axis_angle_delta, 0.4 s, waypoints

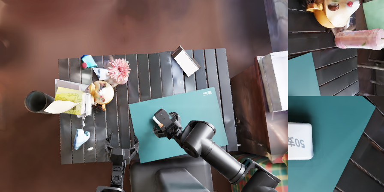R 308 41 22, 33 24 -91, 58 -81 0, 90. L 270 228 120, 81 -13 -57, -16 -99 0, 94. Camera 274 139 1257, 13 -2 -99, -9 -100 0

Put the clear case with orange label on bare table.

right position: 0.2 0.3 -0.7; gripper: 4.3
